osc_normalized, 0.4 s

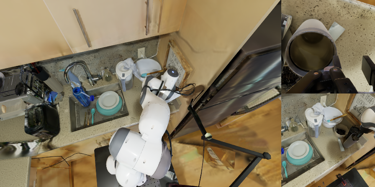R 367 -302 398, 9 12 -99, -28 95 9, 34. Camera -70 -39 1309, 49 -14 -86, -28 -96 0

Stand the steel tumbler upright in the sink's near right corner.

[0.005, -0.003, 0.002, 0.003, 0.001, -0.003, 0.23]
